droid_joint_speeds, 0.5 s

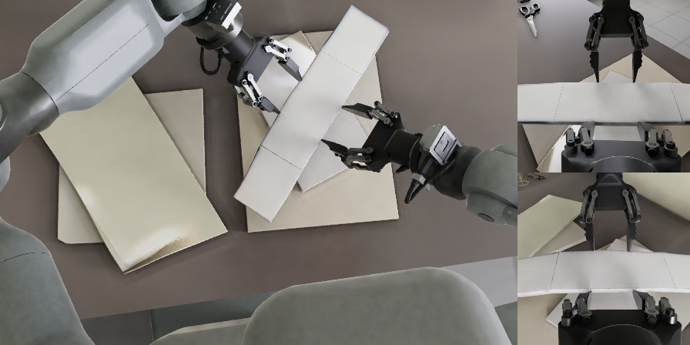R joints -22 4 -54 128 59 -9 3, 359 -137 76, 48 59 -65, 77 -64 0, 63. L joints -16 -69 70 -67 -35 -7 70, 415 -70 78, -45 -54 -72, -77 64 0, 63. Camera 117 22 1250, 15 -2 -99, -14 -99 0

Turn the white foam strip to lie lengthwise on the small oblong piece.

[0.33, 0.31, 0.21, -0.77, -0.47, 0.13, -1.54, 0.31, 0.19, 0.60, -0.13, -0.84, -0.23, 0.77, -0.96, 0.30]
